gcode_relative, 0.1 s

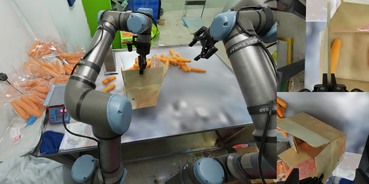R 465 -230 560, 17 46 -87, -96 -14 -26, 88. L 481 28 417, -29 7 -95, 94 21 -27, 6. Camera -112 24 935, 64 3 -77, 3 -100 -1

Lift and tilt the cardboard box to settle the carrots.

T1 G91 G1 X0.0 Y0.0 Z0.0 A0.0 B0.0 C0.0 S87.4
T2 G91 G1 X2.2 Y0.7 Z2.5 A0.1 B0.7 C0.0 S0.3
